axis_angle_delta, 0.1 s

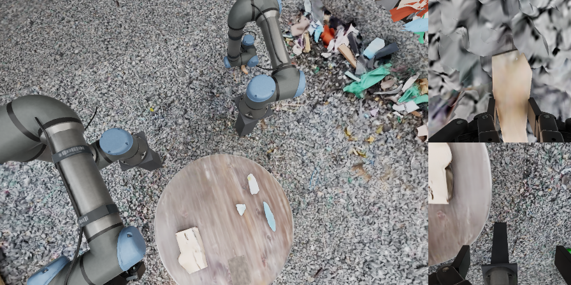R 454 -372 254, -21 1 -98, -6 -100 0, 87. L -474 533 -545, 0 0 -100, 11 99 0, 35. Camera 358 -32 1057, -21 8 -97, 37 93 0

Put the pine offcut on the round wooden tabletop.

right rotation: -0.53 0.68 0.50 0.1
left position: -0.1 0.1 0.0; rotation: 0.70 0.70 -0.13 0.2; gripper: 0.0
